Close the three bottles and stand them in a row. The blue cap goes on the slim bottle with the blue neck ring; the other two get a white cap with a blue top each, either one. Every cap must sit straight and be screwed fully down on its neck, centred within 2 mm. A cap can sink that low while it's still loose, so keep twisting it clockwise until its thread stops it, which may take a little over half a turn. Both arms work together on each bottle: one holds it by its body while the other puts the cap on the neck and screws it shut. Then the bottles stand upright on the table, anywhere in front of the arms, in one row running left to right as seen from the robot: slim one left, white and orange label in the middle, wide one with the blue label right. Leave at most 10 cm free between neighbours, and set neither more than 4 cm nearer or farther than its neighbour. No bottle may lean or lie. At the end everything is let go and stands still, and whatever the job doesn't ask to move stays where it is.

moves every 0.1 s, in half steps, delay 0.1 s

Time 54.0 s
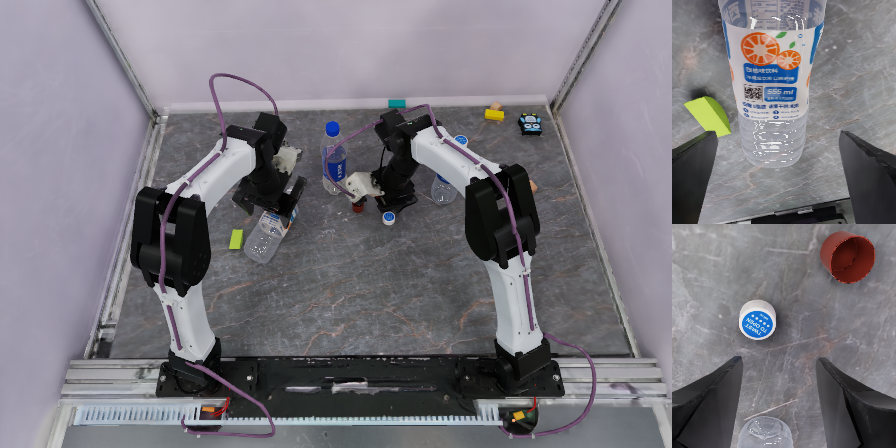C561 R525723392469595491456494589051 L456713380508599512591497459085

R509512470487492493500
R509512473487494493500
R509512473487494493500
R509512475489496493500
R506510482491496495500
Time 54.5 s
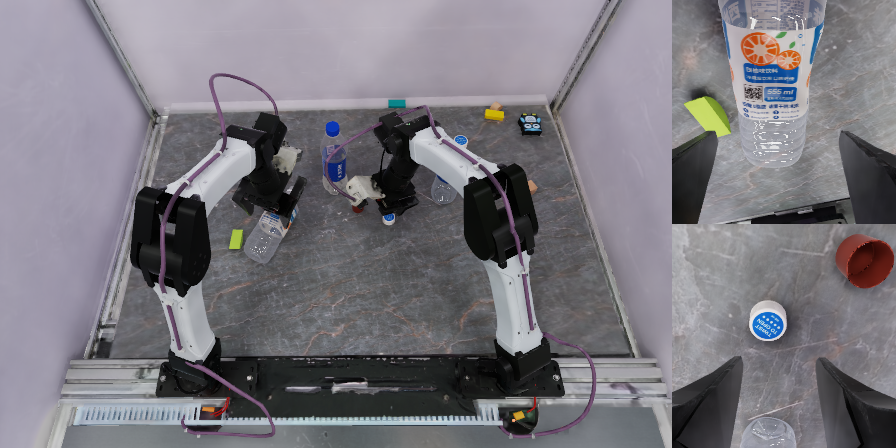C561 R526724391471595487453498588051 L456713380508599512591497459085

R504506489495498497500
R502504493
hold
hold
hold
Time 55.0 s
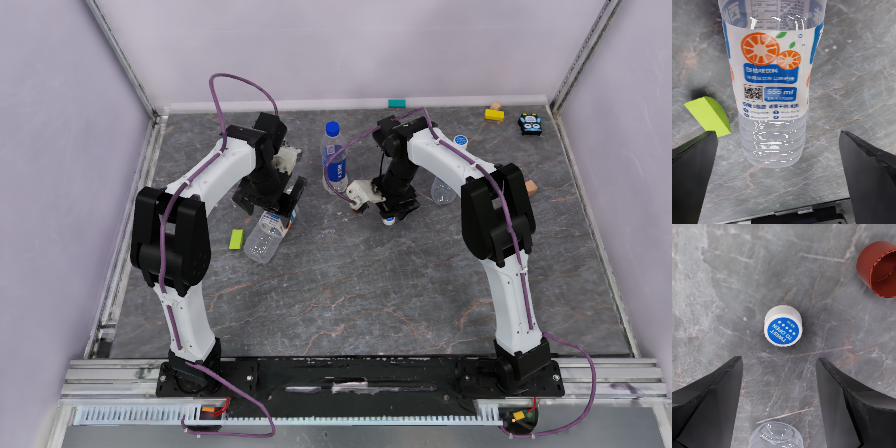C561 R527725388474595483452502588051 L456713380508599512591497459085

hold
R491504505504502502500 L500514516506502498500
R481510508505502503500 L502530532510504497500
R481524505 L501556530509504498500
R486540501 L497580522504504499500
R496552498500504500500 L492592503498504501500
R500554497 L490592497496502501500
R500544500497504500500 L492572496498502501500
